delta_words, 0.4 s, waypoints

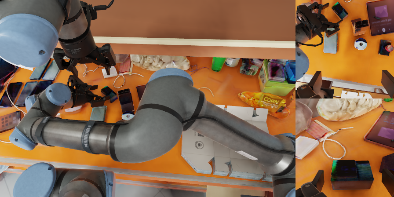R -241 711 600, 63 49 60, 69 0 -72, 87. L -180 412 417, -1 99 17, 100 0 6, 88. Camera 769, -4 79 61, 100 5 0

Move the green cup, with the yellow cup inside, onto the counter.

R right 47 up 96 near 91 tipaway 1 ccw 2 tipright 1 open 1 L right 0 tipaway 0
